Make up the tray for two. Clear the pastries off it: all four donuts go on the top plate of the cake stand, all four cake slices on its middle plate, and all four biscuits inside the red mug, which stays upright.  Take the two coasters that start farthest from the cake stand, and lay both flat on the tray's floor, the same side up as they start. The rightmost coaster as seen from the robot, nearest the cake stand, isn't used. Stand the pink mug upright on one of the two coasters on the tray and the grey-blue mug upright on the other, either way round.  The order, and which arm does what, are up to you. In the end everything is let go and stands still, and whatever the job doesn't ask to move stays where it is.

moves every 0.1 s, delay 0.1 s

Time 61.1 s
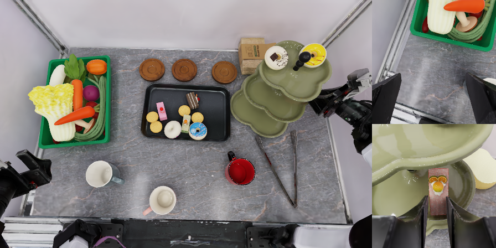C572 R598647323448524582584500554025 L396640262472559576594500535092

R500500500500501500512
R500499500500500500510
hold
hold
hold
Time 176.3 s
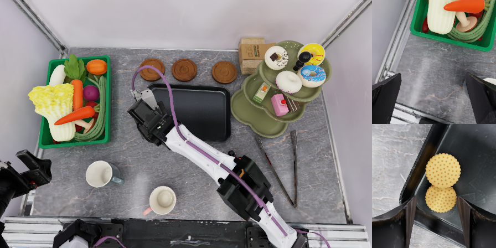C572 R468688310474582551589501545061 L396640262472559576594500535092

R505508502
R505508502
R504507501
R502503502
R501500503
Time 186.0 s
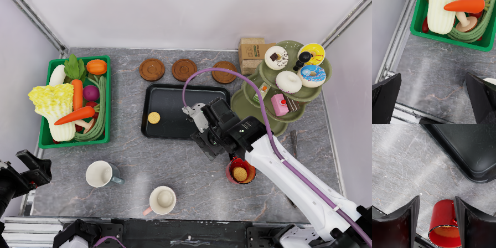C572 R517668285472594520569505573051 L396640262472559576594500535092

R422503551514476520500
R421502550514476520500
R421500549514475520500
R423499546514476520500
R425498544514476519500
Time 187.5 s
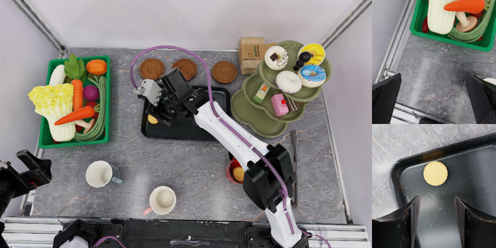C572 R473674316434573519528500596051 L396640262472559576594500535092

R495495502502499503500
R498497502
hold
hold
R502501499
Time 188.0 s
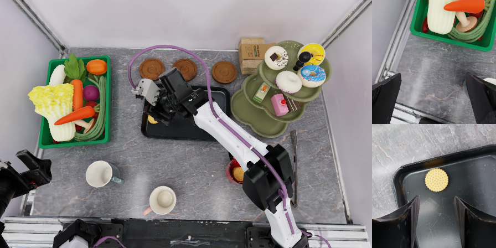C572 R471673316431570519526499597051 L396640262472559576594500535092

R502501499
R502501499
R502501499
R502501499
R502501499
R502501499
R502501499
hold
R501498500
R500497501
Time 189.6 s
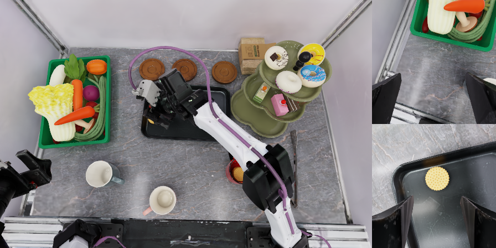C572 R472674316432571519526499596071 L396640262472559576594500535092

R486528505
R487533506
R488533507
R488530508
R488527508
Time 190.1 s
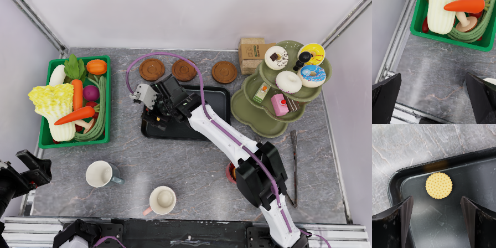C572 R468682316432571518526500597071 L396640262472559576594500535092

R487524508
R489521507
R490518506
R493515505
R494513505
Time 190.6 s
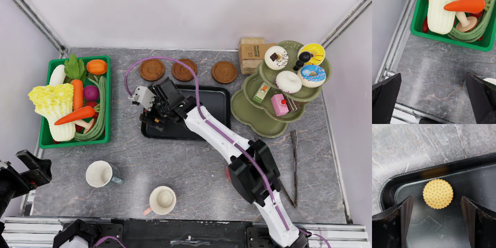C572 R466686317432571519526499597071 L396640262472559576594500535092

R495512505
R496512504
R496513504
R496513504
R497512502
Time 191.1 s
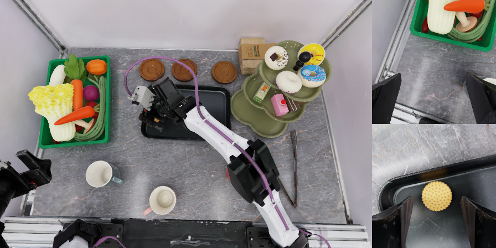C572 R465687318432570519526499597071 L396640262472559576594500535092

R499509501
R499502500
hold
hold
hold
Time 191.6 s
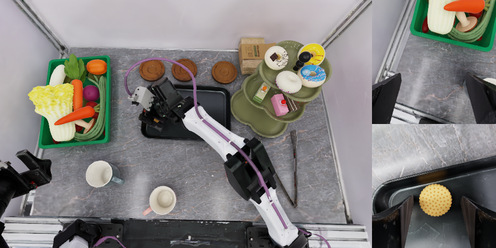C572 R465689318432571519526500596071 L396640262472559576594500535092

hold
hold
R501500500500500500464
R501500500500500500464
R501500500500500500474
R501500500500500500490
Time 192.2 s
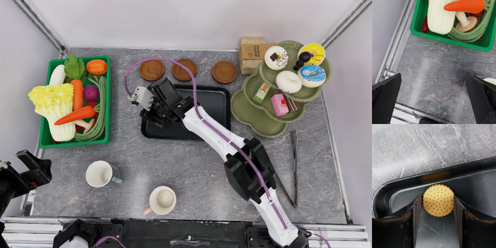C572 R465689318432571519526499596046 L396640262472559576594500535092

R501500500500500500490
R501500500500500500490
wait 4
R506489496
R512478493
R522463487500501499490
R531449481
R542443473499505497490
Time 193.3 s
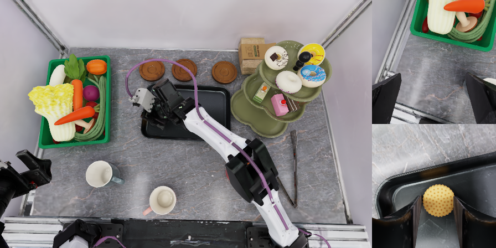C572 R468688314433573517526501596046 L396640262472559576594500535092

R552441471498509495490
R563452466496513492490
R568465463494516490490
R573478459492518487490
R574485456490519486490
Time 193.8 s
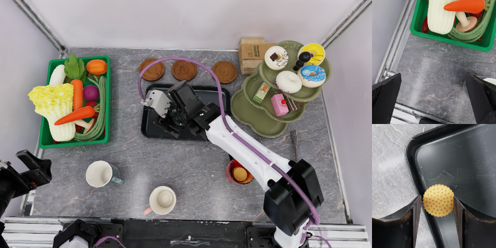C572 R487672302441578522538502593046 L396640262472559576594500535092

R575485456490520486490
R575484456490520486490
R576483455491520486490
R577484454490520486490
R577486451490520485490
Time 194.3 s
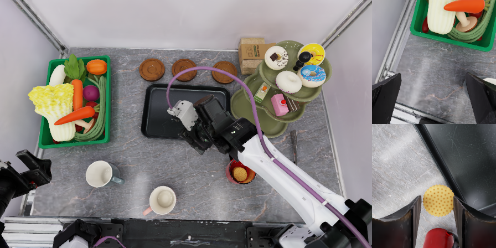C572 R511666287457587526557504582046 L396640262472559576594500535092

R578488449489520484490
R577490449488519484490
R576492448487519484490
R567494454488516486490
R557497458489513487490
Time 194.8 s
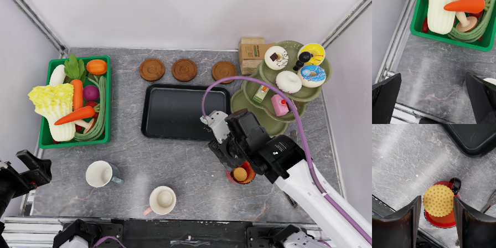C572 R534660273475593525574502568046 L396640262472559576594500535092

R539500468491509490490
R526503476493505492490
R517504482494503494490
R513504486495502495490
R512502488496502496490
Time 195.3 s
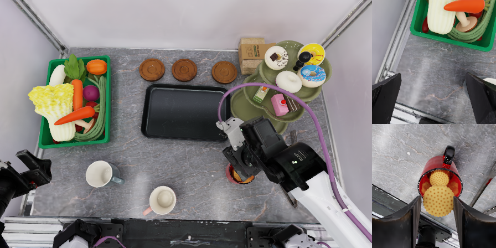C572 R541659268481596523577500563046 L396640262472559576594500535092

R511502488496502496490
R510502489497502497490
R508501492498501498490
R504500496
hold
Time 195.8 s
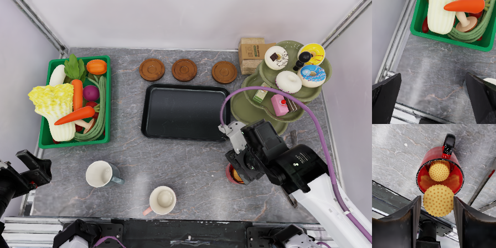C572 R544660265485597520579500562046 L396640262472559576594500535092

hold
R499500502
R499500502
R499500502
R499500502
R499500502
R499500502
R499500502
R499500502
R499510502
R499520503
R499530503500501500490
R499535504
R497531506
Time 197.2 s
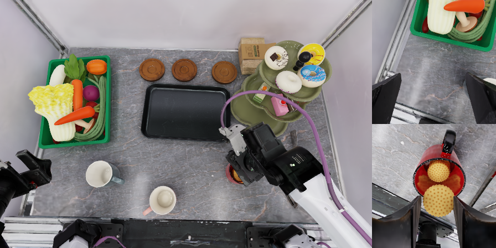C572 R545666264486597518579500561046 L396640262472559576594500535092

R496527508
R496523508
R496521508
R497516506
R497510505
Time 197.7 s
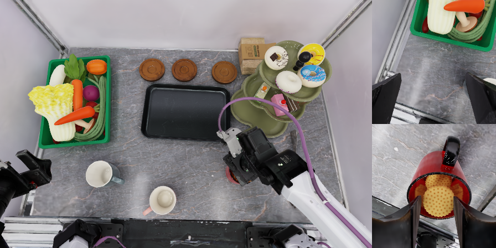C572 R545675265486597518579500561046 L396640262472559576594500535092

R497505505
R498504504
R499504502
R499504501
R500504500
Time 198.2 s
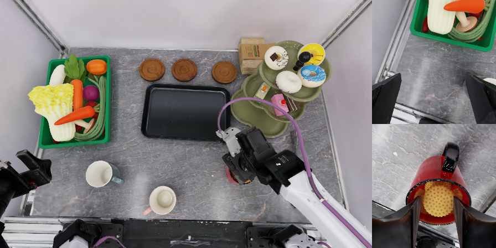C572 R544675266485597520579500561046 L396640262472559576594500535092

R500503500
hold
hold
hold
R500500500500500500514
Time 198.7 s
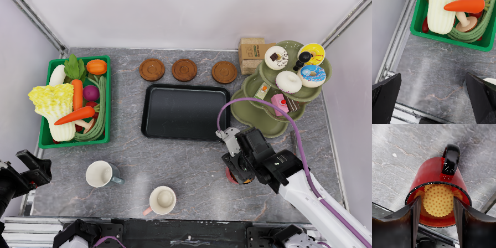C572 R544676266485597520579500561046 L396640262472559576594500535092

R500500499500500500505
hold
R500500499500500500495
hold
hold
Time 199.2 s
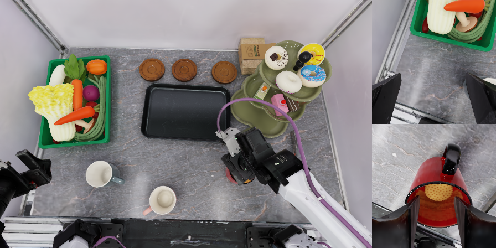C572 R544676266485597520579500561051 L396640262472559576594500535092

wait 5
R500487500 L510502512500502501460
R500475500 L519504524499505501460
R503457500501502501500 L533508543499508502460
R505440502504503501500 L537512556498508502476
R521438501512513502500 L537514563498506503480
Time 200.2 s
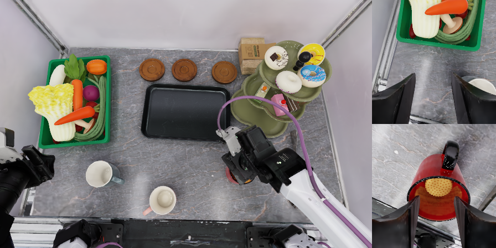C572 R544672266485597520579500561051 L405641269481560578597502523045

R538444498518522503500 L535513567499504503491
R552457494521530503500 L535508569502503504500
R557466495523533503500 L536501572504504504500
R556474496523534503500 L539493576508506504500
R555476500524534503500 L541493577508507503500
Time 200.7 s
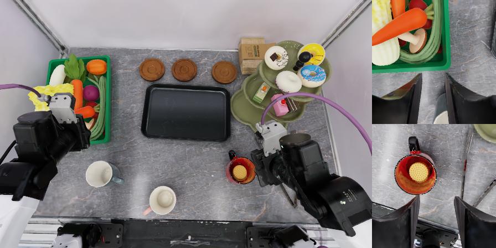C572 R561651266491585551595491531051 L425652294493568573600506504031

R553473506527534504500 L542499575507508503500
R552469509529534504500 L544503574505509503500
R551468510530533504500 L545506573505510503500
R550468511530532504500 L546509572504511503500
R542471511526527503500 L546512570504512503500
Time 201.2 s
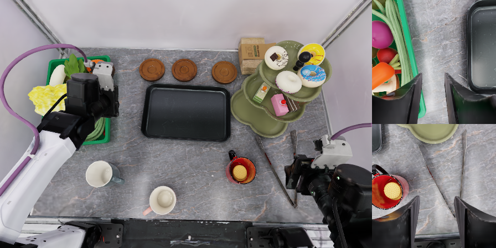C572 R581642264516565574599493485051 L443659321501569573599508490031

R534473511522522502500 L546514569503513503500
R520478512516513501500 L548516567503514503500
R511485511510507501500 L549517566502515503500
R505490509507503500500 L550519563501516503500
R503491507505502500500 L549521559499516504500
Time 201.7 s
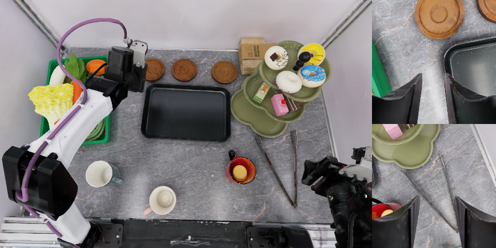C572 R589637265529553580594498467051 L460668348510567573596512475031

R503492506505501500500 L541520546498514504500
R503492506504501500500 L533519533496512504500
R502493505504501499500 L519513512495508504500
R500495504 L510506501496505503500
R499497502 L503502493496503502500
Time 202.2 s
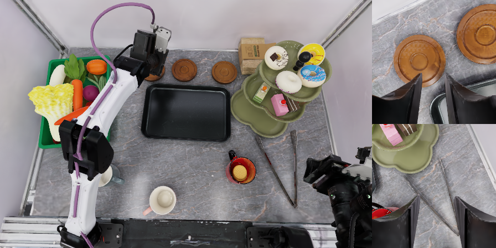C572 R590635266531549581594499465051 L472675363517568571592514464031

L503499494498503501500
L503497496
L504496498
L503496498
L503496499
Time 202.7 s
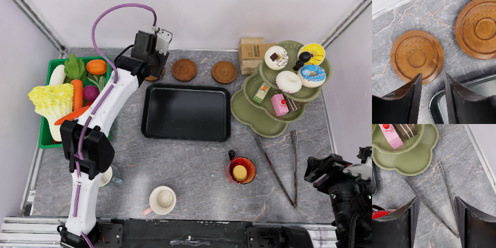C572 R591635267531549582594499465051 L471676362517570569592514463031

L502495500
L502494501
L501494501
L500495502
L500497501
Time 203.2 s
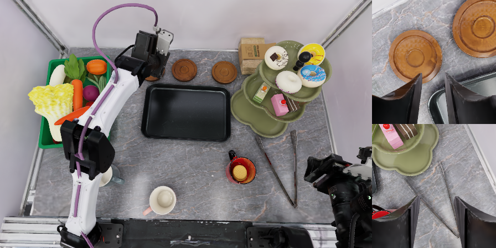C572 R590635267531548582594499465051 L472675361518570569591514461031

L500497501
L500497501
L500497501
L500497501
L500497501
L500497501
L500498501
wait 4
L502511504
L505523507
L507533511
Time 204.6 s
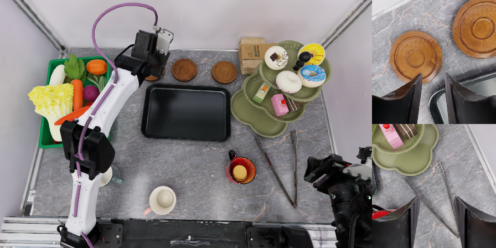C572 R590635267531549582594499465051 L472675362518570569591514462031

L508545515
L507551513
L504551509497499501500
L502540506
L502527506
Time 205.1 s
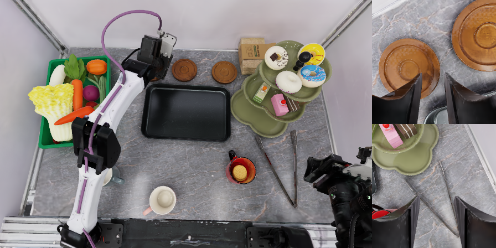C572 R590635266531549582594499465051 L474685365519570569591514461031

L502518506
L501517504
L501519502
L500521501
L500523500
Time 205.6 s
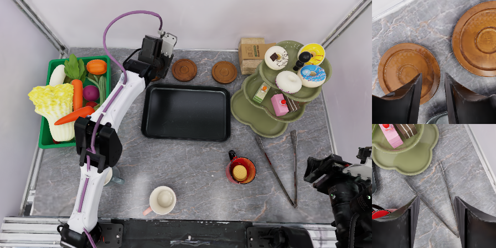C572 R590635266531549582594499465051 L475684367519568571591514461031

L500524499
L500522499
L500515498
L500505499
L499502499
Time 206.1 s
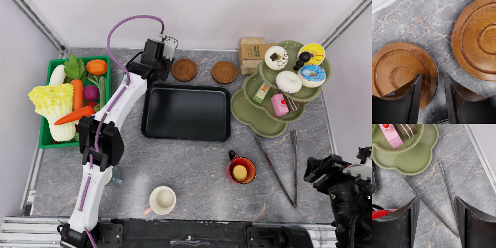C572 R590635266531549582594499465051 L476689367519569570591514461031

L499503499
L499503499
L499503499
L499502499
L499502499
L499502499
L499502499
L499502499
L499502499
L499502499500500501470
L499502499500500501470
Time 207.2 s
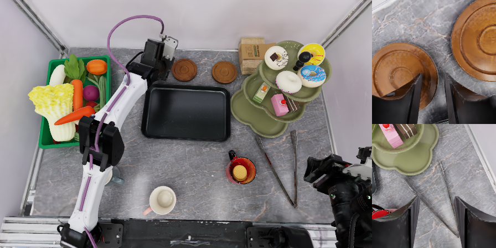C572 R590635266531549582594499465051 L475689367518569570591515462021

L499502498499500500480
L499503497499501500490
L499503497499501500490
L499503497499501500490
L499503496
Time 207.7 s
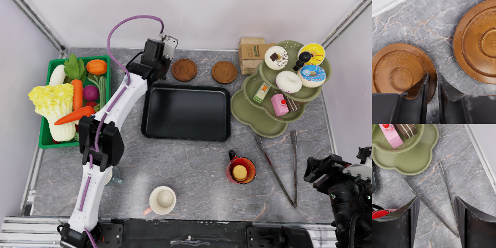C572 R590635266531549582594499465051 L475689368518568571592515463012

L499503496
L499503496
L499503496
L499503496
L500503496
L500503496
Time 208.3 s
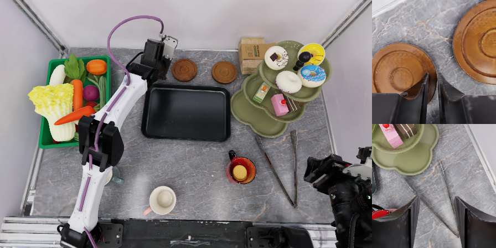C572 R590635266531549581594499465051 L475689368518568571591515462012

L500503496
L500503496
L500503496
L500503496
L500503496
L500503496
L500491496
L499479497
L499463497500499500490
L499448499504499499490
L500436506509498498490
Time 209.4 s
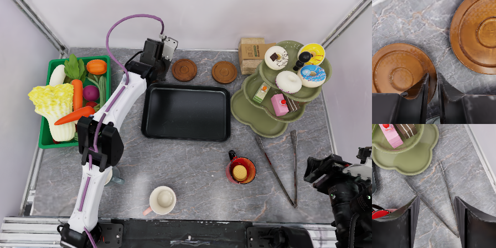C572 R590635266531549581594499465051 L475689364519573566591513460012

L501424512514498496490
L502425518517497495490
L504426523519497495490
L504429528521497495490
L504431529521497495490
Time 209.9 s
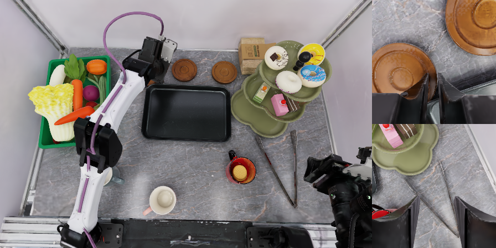C572 R590635266531549581594499465051 L474687359518578559590511458012

L505430530522497495490
L505430531522497495490
L505431531522497495490
L506437530521497495490
L504451526518497496490
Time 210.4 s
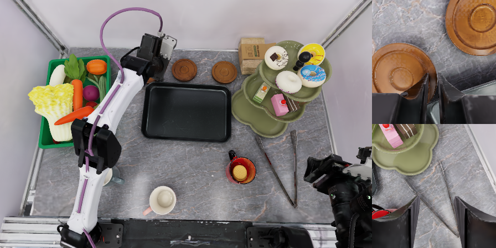C572 R590635266531549581594499465051 L474677362520573566591512459012

L503473518512498497490
L502502510504499499490
L502524503
L501531499495500502490
L501531499495500501490
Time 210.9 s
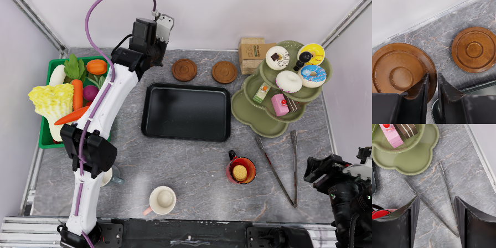C572 R590635266531549581594499465051 L475663367521561576592515463012

L501529498495501501490
L501523497495501501490
L501515496496501501490
L501507497
L501501497
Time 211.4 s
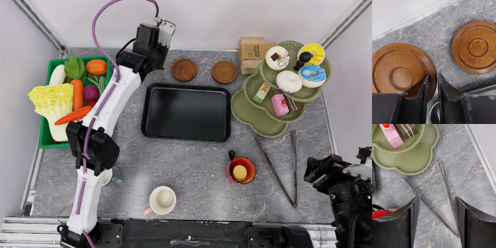C572 R590635266531549581594499465051 L475670367520564574592515463012

L500498497
L500497498
L500497498
L500497499
L501496500
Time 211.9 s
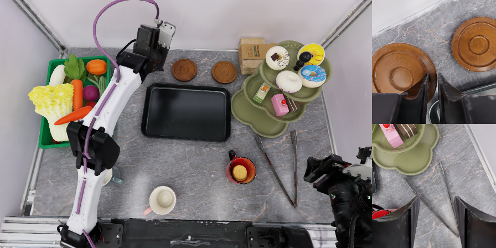C572 R590635266531549581594499465051 L475671366519566573592514463012

L501495501
L501495501
L501495501
L501497501
L501497501
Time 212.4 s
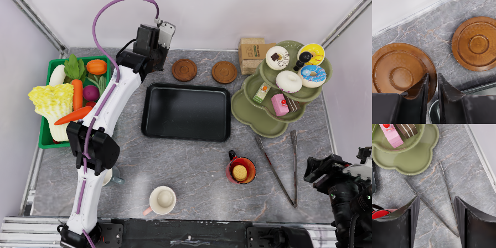C572 R590635266531549581594499465051 L475670366520565573592514463012

L501497501
L506498489
L511500476
L519501455499502500490
L526487445502502500490
L531471443507502498490
L531466445510501497490
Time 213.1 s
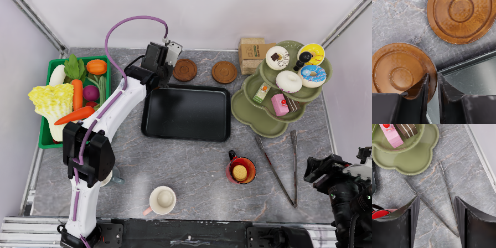C572 R590635266531549581594499465051 L480679350521573565589513457012

L528472444509500497490
L525482443507499498490
L521495445504498499490
L519504446503498500490
L510516464503497500490
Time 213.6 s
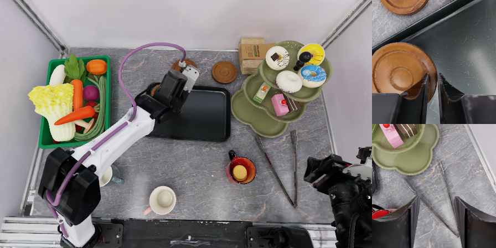C572 R590635266531549581594499465051 L495675322527571565586513451012

L502525481504495500490
L495526498504494499490
L491524506505494499490
L491524507504495500490
L490529505502496501490
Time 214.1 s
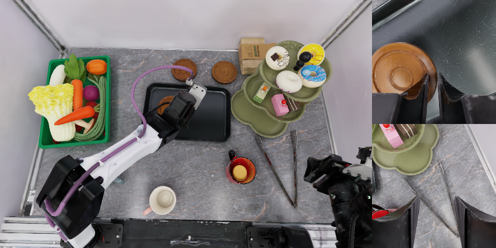C572 R590635266531549581594499465051 L499681316528568567586513451012

L489527503501496502490
L488523502500496502490
L488516502500496502490
L488512502500496502490
L488513501500496503490
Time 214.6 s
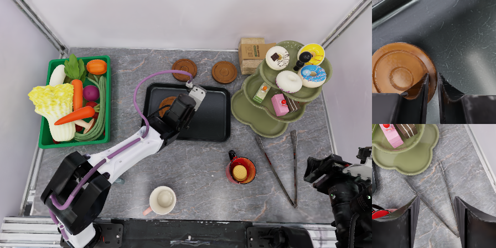C572 R590635266531549581594499465051 L499685317529567568586513451012

L487514500499496503490
L488513500499497503490
L490510500499497502490
L494505501
L498502500
